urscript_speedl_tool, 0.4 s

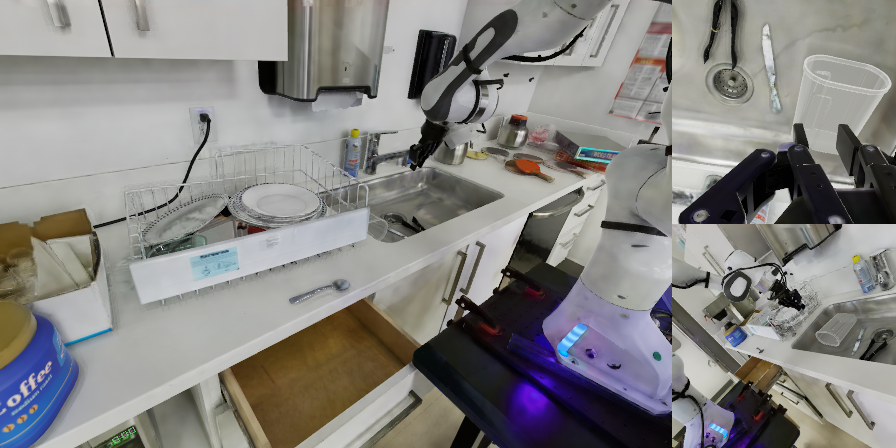R 282 341 985, -13 94 31, -75 11 -65, 30. Camera 675, 4 50 86, 100 -7 0

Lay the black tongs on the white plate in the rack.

speedl(in_tool([0.039, -0.153, 0.188, -0.08, 0.23, 0.36]), a=5)
rq_move(170)
